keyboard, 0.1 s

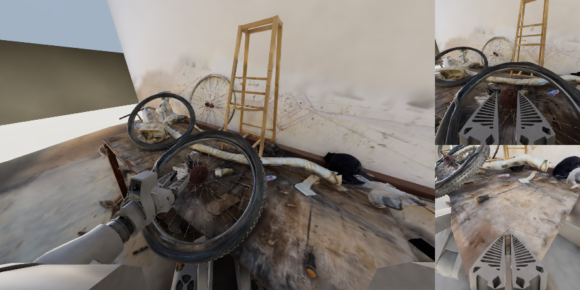R 471 543 -20, -16 70 69, 98 3 20, 13. L -149 356 368, 26 26 93, 96 -1 -27, 50. Base. Camera 578, 0 50 87, 100 0 0

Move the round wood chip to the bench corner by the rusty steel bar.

R> x3
